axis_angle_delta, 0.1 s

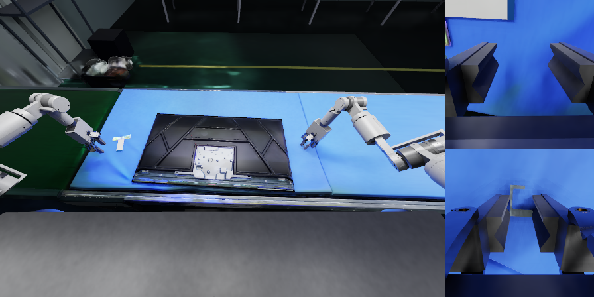R 623 -528 17, 0 1 -100, 86 51 0, 20. L 569 702 86, 0 0 -100, -98 -22 0, 46. Base. Camera 108 -1 841, 51 0 -86, 0 -100 0

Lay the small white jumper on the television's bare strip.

right position: -0.4 0.1 1.7; gripper: 1.7
left gripper: 4.5
base: 0.0 0.0 0.0
